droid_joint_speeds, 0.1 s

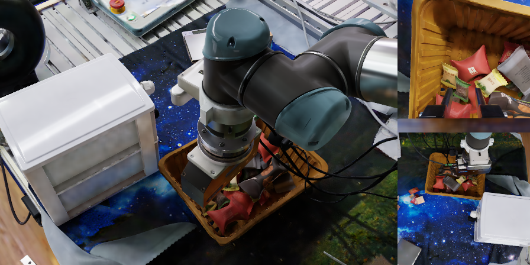R joints 2 -99 122 -114 -91 -4, 383 128 54, 0 -1 -100, 10 -99 1, 32. Camera 123 411 724, 46 -40 -79, -65 -76 1

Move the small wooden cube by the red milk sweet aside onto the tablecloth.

[-0.21, 0.01, -0.30, 0.31, -0.11, 0.61, 0.68]
